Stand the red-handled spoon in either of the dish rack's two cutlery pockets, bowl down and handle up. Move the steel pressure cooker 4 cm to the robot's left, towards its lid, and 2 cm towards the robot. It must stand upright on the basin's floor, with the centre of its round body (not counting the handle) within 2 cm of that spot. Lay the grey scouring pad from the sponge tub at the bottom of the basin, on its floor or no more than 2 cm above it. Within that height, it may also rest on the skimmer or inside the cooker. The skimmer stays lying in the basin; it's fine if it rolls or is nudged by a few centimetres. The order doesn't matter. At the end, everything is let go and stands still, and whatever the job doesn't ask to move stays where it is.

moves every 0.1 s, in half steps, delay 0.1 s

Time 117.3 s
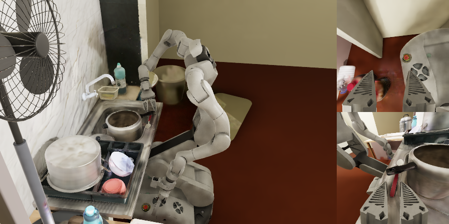C535 R474805681516562423402505483048e516694756 L479889552468595495516510598119e572751545 E500533

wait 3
R500500500500500500460
R500500500500500500460
R502502500500498500470
R512502504500496498487
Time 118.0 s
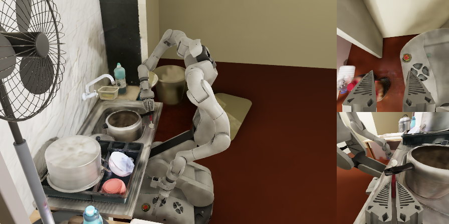C535 R472804680515562423401504484013e516694756 L479889552468595495516510598119e572751545 E500533

R512502504500498498488
R512502502500498496488
R516496510
R520492516502498498490
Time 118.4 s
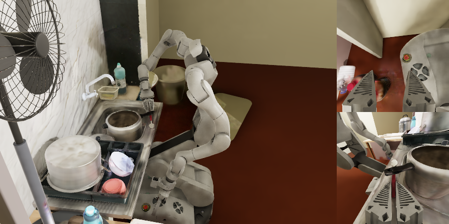C535 R472804681516562423401505484013e516694756 L479889552468595495516510598119e572751545 E500533

R524490524502488498490
R524486526502476500490
R525488526500468500490
R526492521500464498490
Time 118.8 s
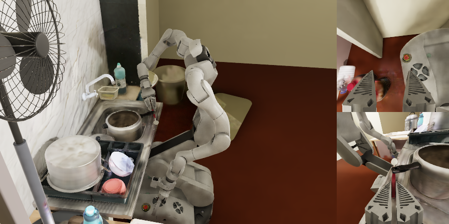C535 R477802686525563426404506473013e515693755 L479889552468595495516510598119e572751545 E500533

R524470506500470498490
R522444490500478498490
R508416476498488500490
R499404470
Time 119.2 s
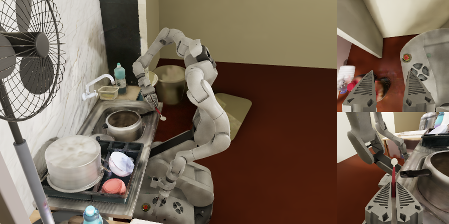C535 R482795687539562432411508456013e509690755 L479889552468595495516510598119e572751545 E500533

R494436478
R488474490
R498498500
hold
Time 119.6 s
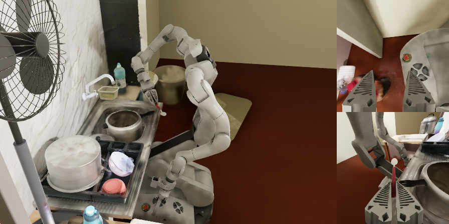C535 R482785683539562432411507455013e514687756 L479889552468595495516510598119e572751545 E500533

hold
R492484478500494508490
R481470456498488514490
R467450429496482524490
R460442417497476530490
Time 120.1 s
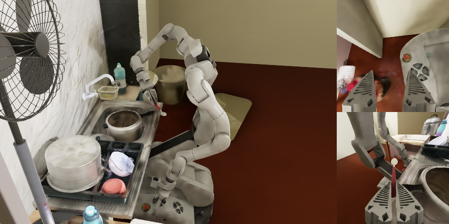C535 R479782677539564434413501450013e512685755 L479889552468595495516510598119e572751545 E500533

R458434409497474532490e444446483
R460436409497472530490e438442477
R462438413497472530490
R468444415497472530490
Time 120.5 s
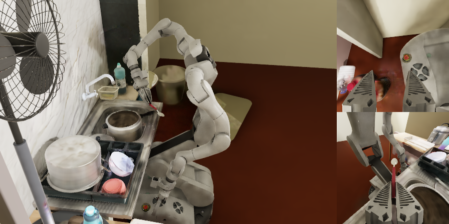C535 R468768657535571439427480435013e501675751 L479889552468595495516510598119e572751545 E500533

R474450422497472530490
R477450426497472530490
R483454432497472530490
R487458436497472530490
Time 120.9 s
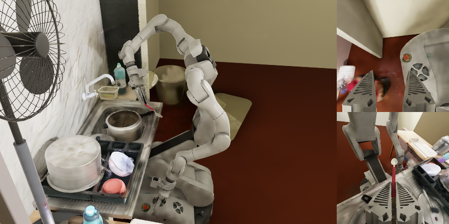C535 R461758642530577443446465424013e492667745 L479889552468595495516510598119e572751545 E500533

R491462442495472530490
R493464444495472530490
R497464448495472530490
R497464448497472530490
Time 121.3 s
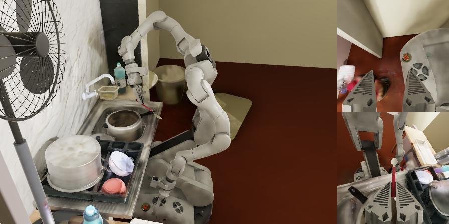C535 R458751633524581446466454418013e487661741 L479889552468595495516510598119e572751545 E500533

R497466448497472530490
R499466448495472530490e482484476
R499466450495472528490e482486478
R501470450495474526490
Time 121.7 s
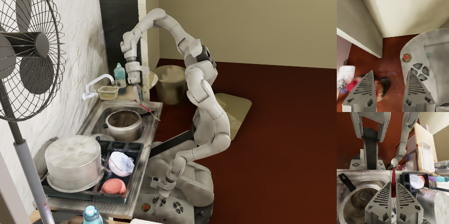C535 R454742621514584447496447415013e483655735 L479889552468595495516510598119e572751545 E500533

R501470450497472528490
R501468450497472528490
R499468450497472530490
R501468450497472530490
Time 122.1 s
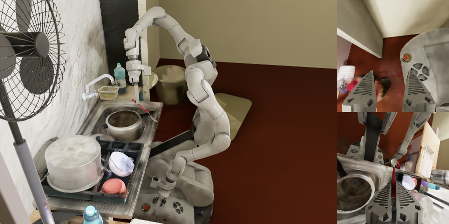C535 R452736610506585447522447418013e480651730 L479889552468595495516510598119e572751545 E500533

R503470450497472528490
R501476450497472528490e481494474
R503486452497472528490e480502476
R507496454497472526490
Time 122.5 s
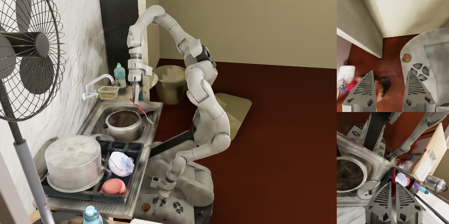C535 R450729601498584446545452425013e478648725 L479889552468595495516510598119e572751545 E500533

R505504454497472526490
R505508454495474528490
R507512454495474528490
R507510454497474528490
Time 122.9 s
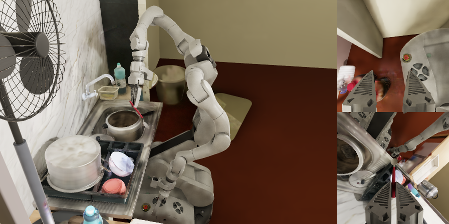C535 R449729591491581442567462436013e475649721 L479889552468595495516510598119e572751545 E500533

R507510454497474526490
R509510452497472526490
R509512454497472526490
R509512454495474528490e478524478
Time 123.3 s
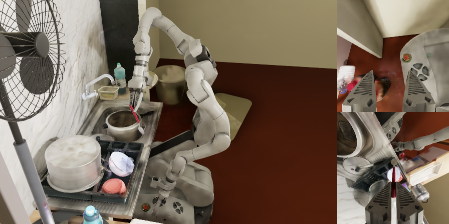C535 R449729581485577438586479453013e471650716 L479889552468595495516510598119e572751545 E500533

R509512456494476524490e480524480
R509512464496480518490
R507508470498484516490
R508506482500490508490
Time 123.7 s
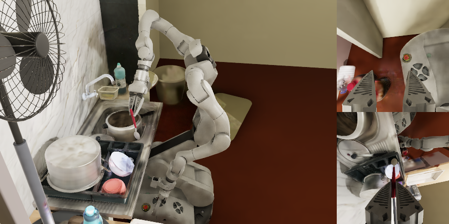C535 R450730574482573434593492465013e469653714 L479889552468595495516510598119e572751545 E500533

R508504484498492506490
R504502484498490508490
R508504484498490508490
R508504486498492506490
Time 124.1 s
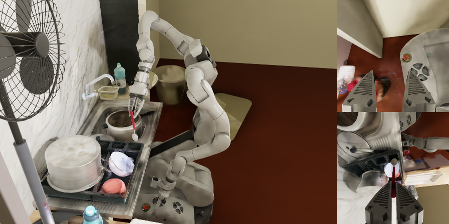C535 R450730570481571432596499471013e467653712 L479889552468595495516510598119e572751545 E500533

R508504486498494506490
R506504486500494506490
R504506488500492506490
R502504492500494504490e494512496
